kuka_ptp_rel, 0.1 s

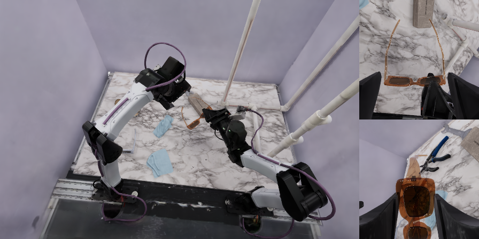R joints 31 75 29 44 10 56, 352 -89 215, 93 37 -4, 17 -53 -83, 46. L joints -36 104 118 -67 -13 -77, 368 47 291, 60 -15 -79, 53 -66 53, 88. Camera -158 10 923, 54 3 -84, 9 -100 2

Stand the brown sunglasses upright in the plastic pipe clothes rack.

R: GRIP(0.0)
L: PTP_REL {A1 -0.52, A2 -2.00, A3 -3.37, A4 6.12, A5 0.06, A6 4.37}
L: GRIP(89.5)
